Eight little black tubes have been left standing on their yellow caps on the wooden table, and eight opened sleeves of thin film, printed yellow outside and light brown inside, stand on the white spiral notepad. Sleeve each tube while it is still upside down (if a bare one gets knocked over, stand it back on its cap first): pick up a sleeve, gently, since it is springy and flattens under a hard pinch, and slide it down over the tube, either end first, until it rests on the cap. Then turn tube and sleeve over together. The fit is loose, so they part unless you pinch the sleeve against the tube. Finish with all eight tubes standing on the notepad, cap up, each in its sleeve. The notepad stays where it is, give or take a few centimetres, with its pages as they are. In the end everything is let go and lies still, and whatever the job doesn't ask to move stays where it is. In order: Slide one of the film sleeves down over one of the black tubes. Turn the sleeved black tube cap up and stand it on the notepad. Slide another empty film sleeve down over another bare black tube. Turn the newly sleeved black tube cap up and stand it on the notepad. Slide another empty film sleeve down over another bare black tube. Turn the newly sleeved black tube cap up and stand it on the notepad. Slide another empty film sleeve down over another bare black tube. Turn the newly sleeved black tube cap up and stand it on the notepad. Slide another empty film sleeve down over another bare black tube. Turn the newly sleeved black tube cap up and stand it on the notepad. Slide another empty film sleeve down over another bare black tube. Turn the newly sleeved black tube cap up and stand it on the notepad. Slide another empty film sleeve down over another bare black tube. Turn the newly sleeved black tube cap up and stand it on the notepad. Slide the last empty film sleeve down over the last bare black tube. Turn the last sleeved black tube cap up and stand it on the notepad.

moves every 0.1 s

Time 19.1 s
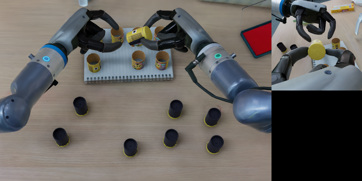C566 R505680366408539502511522597030e585611301 L491685368598520510485523596044e416614301

R498507516503497483500 L498512526501501516500
R498506514503497483500 L498512522501501516500
R499506512503497482500 L499512517501502515500
R498504511503496483500 L500512513501502515500
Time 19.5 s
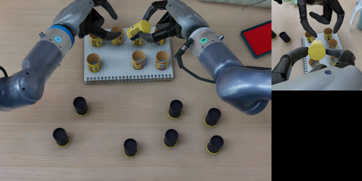C566 R505683371421561500512515598030e577604308 L490689377590542509483516597044e424610307

R499503509504495483500 L500511509502503516500
R500503509504495483500 L500510507502503516500
R499503508504495483500 L499509506502503516500
R499502507504495484500 L500508505502503515500
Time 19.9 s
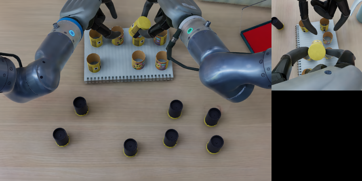C566 R505685374436577499508508599030e570599313 L490693380580560506485510598044e431607311

R499502505503494484500 L500507504502504515500
R500502505503493483500 L500506503502504516500
R499501506503493483500 L500505502501504516500
R498502505503493484500 L501505501501505515500
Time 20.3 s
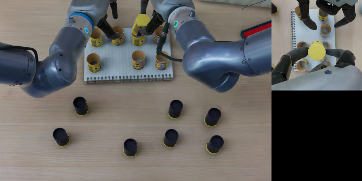C566 R505686377457590498500503600030e561594316 L490696381564577503490504599044e439604313

R498502505503493484500 L500506501501505515500
R498503504502493483500 L500507500501505515500
R498502502501496490500 L501506500501505515500
R498501500 L500506500501505516500
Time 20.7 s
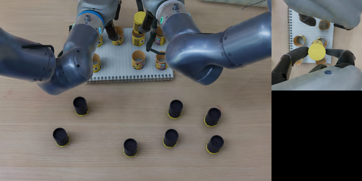C566 R505686378476597498492500600030e553590316 L489698382542591501499500600044e448602314

L501504499500503509500
L501502498
hold
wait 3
L500506500
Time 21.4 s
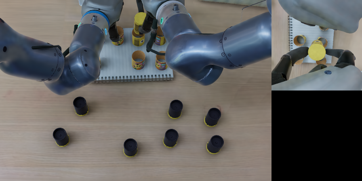C566 R505686378476597498492500600030e553590316 L490699382538593500500500600044e451602314

L500512501
L500514500
L500513499
L500509500
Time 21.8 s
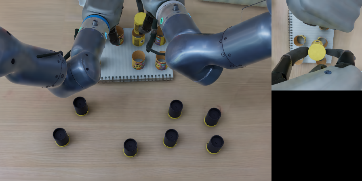C566 R505686378476597498492500600030e553590316 L490703382538593500500500600044e452606312

L501506499
L501503500500500500483
L500502499500500500483
L500501499500500500491
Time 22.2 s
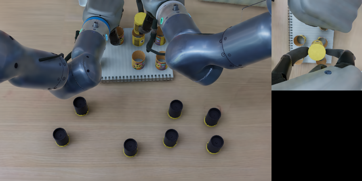C566 R505686378476597498492500600030e553590316 L490705382537593500500500600033e452608311

hold
L500496500
L500492500
L500478502
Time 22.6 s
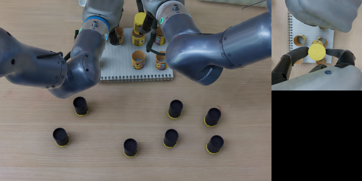C566 R505686378476597498492500600030e553590316 L490704381537593500501500600033e452607312

L501466502
L500473503
L501478491501502499500
L503478478499504500500
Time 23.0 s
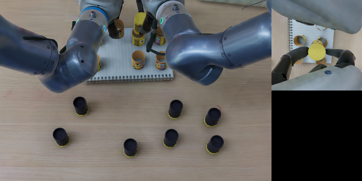C566 R505686378476597498492500600030e553590316 L490692378538593498503501600033e448596316

L503478482500504500500
L504487478501504500500
L505497468501505499500
L504501466500505500500
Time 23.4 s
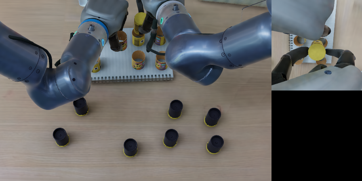C566 R505686378476597498492500600030e553590316 L492689367538592496509501600033e445592317

L502499469501505500500
L504498468501505500500
L503500472500504500500
L504500471500505500500
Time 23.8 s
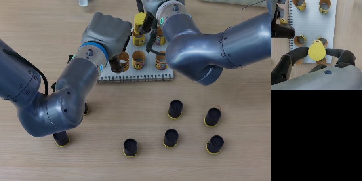C566 R505686378476597498492500600030e553590316 L493688355537593494516500599033e444593317

L503500468501506500500
L503501474500505500500
L503500475500505500500
L504499470501506500500
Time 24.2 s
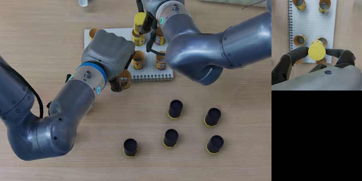C566 R505686378476597498492500600030e553590316 L494689343537593491524500597033e443596316

L503501476500504500500
L503500478500504500500
L503500473501506500500
L505501466500508500500
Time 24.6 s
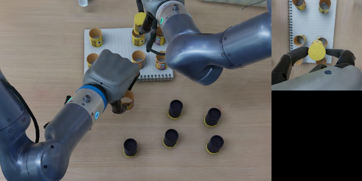C566 R505686378476597498492500600030e553590316 L496689332536593488531500595033e444599315

L503500471500507500500
R494502500 L503500476500507500500
R489504500 L503500478500508500500
R486504499 L503500482501508500500
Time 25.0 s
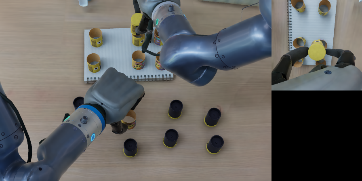C566 R503687378477597498492500600030e551591316 L497689323534593485540501592033e445602314

R486504499 L502500484501507500500
R488503500 L502500486500507499500
R489503500 L502501488500507499500
R491502500 L501502491500507500500
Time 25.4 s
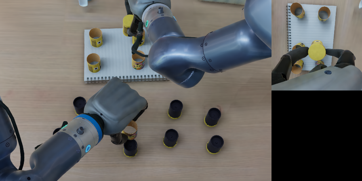C566 R498689378477597498492500600030e547594315 L498690317533593481550500587033e445603314

R492502499 L501502491500508500500
R493502500 L502502493500508500500
R494502500 L502503494500508500500
R494502500 L501504496500507500500
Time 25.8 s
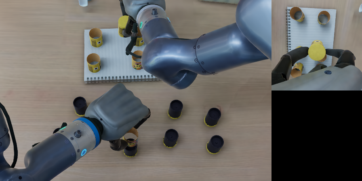C566 R496690378477597498492500600030e545595315 L498691314531593478559500581033e445602314

R494502500 L501504496500508500500
R494501500 L501504497500508500500
R494501500 L501504498500508500500
R494501500 L500505499500507500500
